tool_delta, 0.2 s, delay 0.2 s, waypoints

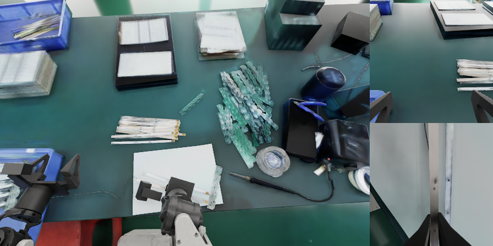R -29 574 31, -11 96 25, 28 -21 94, 8. L -347 490 117, 3 35 94, 100 -3 -2, 89. Camera 624, 0 91 42, 100 0 0

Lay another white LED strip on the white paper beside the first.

R498496517499499500496 L498498501
